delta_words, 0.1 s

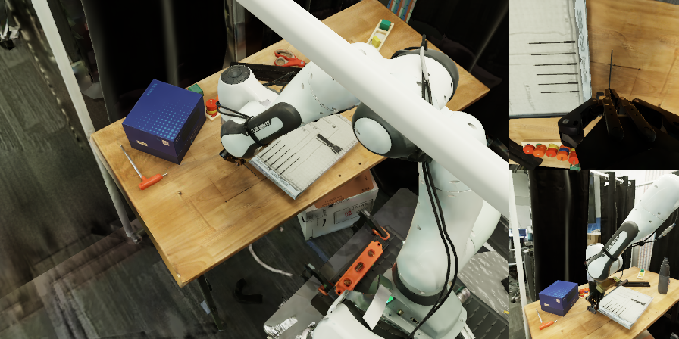R -48 1147 763, 2 100 -3, -74 0 -68, 2. Camera 1234, -1 84 54, 100 1 0

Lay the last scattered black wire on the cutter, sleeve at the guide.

R right 44 up 4 near 7 tipaway 1 ccw 28 tipleft 1 close 2
